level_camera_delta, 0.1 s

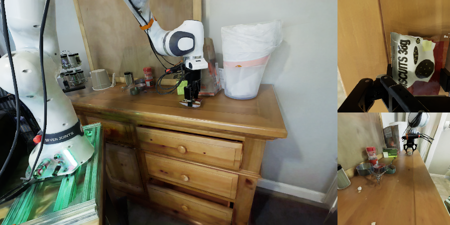R 88 335 730, -2 100 -3, 51 3 86, 64. Camera 352, -4 46 89, 100 9 0

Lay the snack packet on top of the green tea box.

R499485501500500500460
